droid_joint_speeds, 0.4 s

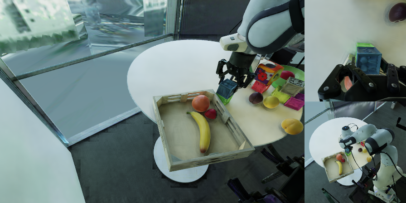R joints -20 18 11 -125 -5 143 -99, 549 -78 95, -1 0 -100, -99 -11 1, 65. Camera 315 453 503, 59 -37 -72, -53 -85 0

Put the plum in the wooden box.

[-0.07, -0.32, -0.04, -0.09, 0.12, -0.22, 0.06, 0.26]
